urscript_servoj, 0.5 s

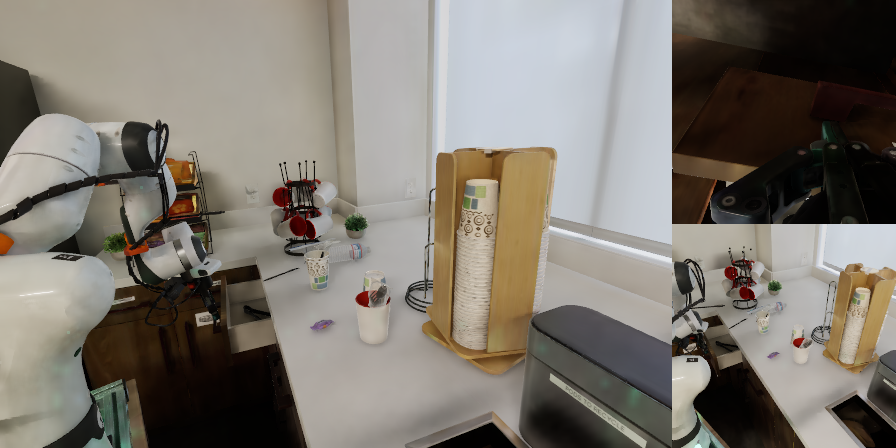R joints 59 44 -2 -109 -27 154 88, 355 510 -62, 21 -8 -98, 12 99 -5, 0. Camera 135 -560 521, 55 79 -27, 81 -58 -6
servoj([1.0293, 0.7694, -0.0411, -1.9035, -0.4743, 2.6881, 1.5274])
rq_move(255)

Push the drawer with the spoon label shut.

servoj([1.2419, 0.9663, -0.4145, -1.7253, -0.7304, 2.7310, 1.7969])
rq_move(254)
